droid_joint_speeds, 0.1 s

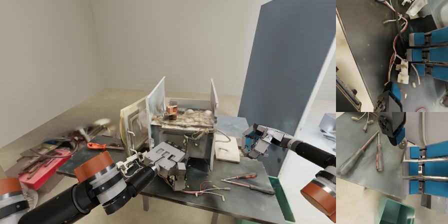R joints 144 -73 48 90 5 -50 -123, 643 -325 85, -13 36 -92, -91 32 26, 7, tips -98 -72 131, -89 -95 125, -56 -99 109, -31 -114 104. L joints -144 -102 -32 77 13 -46 138, 570 -30 17, 4 7 -100, 100 -3 4, 33, tips -100 65 136, -100 116 136, -64 117 125, -42 139 125. Torso joints 350. Base. Camera 117 0 525, 90 1 -43, 1 -100 1

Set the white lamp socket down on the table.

[0.11, 0.13, -0.11, -0.34, 0.39, 0.64, -0.37, 0.96, 0.000, 0.000, 0.000, 0.000, 0.000, 0.000, 0.000, 0.000, 0.000, 0.000, 0.000, 0.000, 0.01, 0.00, 0.01, 0.00, 0.03, 0.01, -0.03, 0.72, 0.000, 0.000, 0.000, 0.000, 0.000, 0.000, 0.000, 0.000, 0.000, 0.000, 0.000, 0.000, 0.000, 0.000, 0.000, 0.00]
